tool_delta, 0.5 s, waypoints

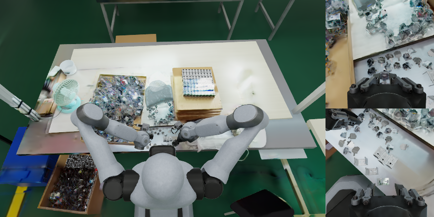R 80 1242 461, -23 97 11, 73 9 68, 46. L -109 1270 544, 9 87 48, 97 3 -24, 21. Camera 1319, -1 86 52, 100 1 0

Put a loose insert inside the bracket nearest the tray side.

R474532426525521518501 L477569454486470539479
